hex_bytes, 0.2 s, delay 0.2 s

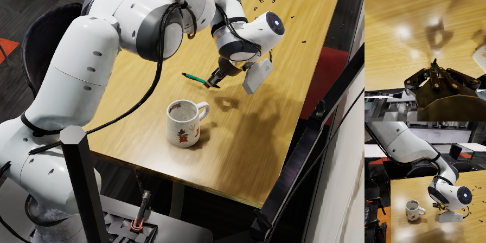R 81 1075 1149, -44 86 27, -55 -2 -84, 10. Camera 1120, 0 74 68, 100 0 0

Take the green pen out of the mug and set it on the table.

82280583D7FC7EF806FFF
